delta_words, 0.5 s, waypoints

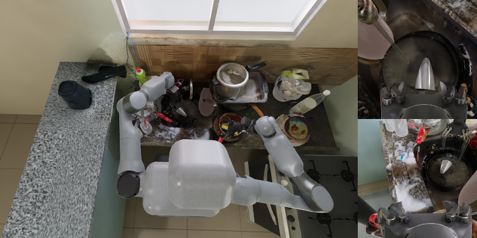R 251 1031 315, -58 79 17, 28 0 96, 88. L -1 1179 556, 32 93 -17, -67 9 -74, 79. Camera 1197, 0 94 35, 100 1 0

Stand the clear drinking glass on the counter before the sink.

R right 0 open 1 L right 16 down 108 near 22 tipnear 3 cw 4 tipleft 4 open 1
